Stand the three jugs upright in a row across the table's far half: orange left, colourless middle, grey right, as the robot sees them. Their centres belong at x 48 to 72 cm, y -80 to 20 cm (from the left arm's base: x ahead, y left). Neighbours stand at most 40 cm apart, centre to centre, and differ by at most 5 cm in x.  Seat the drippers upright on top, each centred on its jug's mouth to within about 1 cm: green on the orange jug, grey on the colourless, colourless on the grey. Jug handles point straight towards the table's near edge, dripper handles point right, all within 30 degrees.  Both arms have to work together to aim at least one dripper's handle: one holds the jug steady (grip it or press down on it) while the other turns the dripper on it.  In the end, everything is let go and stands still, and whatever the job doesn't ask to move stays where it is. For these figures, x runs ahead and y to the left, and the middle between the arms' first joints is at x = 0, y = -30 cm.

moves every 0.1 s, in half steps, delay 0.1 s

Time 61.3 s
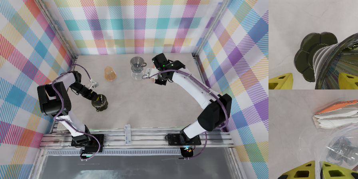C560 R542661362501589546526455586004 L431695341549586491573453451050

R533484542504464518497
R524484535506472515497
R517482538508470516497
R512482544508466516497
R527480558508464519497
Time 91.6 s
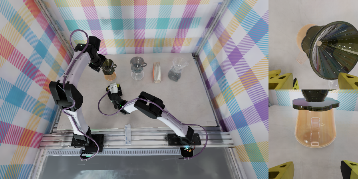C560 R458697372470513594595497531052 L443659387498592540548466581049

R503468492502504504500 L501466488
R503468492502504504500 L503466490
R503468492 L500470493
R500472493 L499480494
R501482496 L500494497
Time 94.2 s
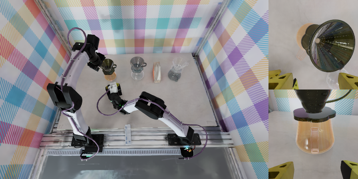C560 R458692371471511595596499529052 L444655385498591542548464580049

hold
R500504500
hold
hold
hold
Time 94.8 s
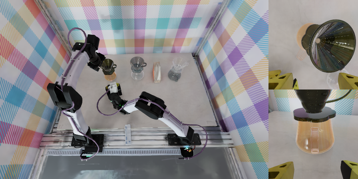C560 R458692371471511595596499529052 L444655385498591542548464580049

done
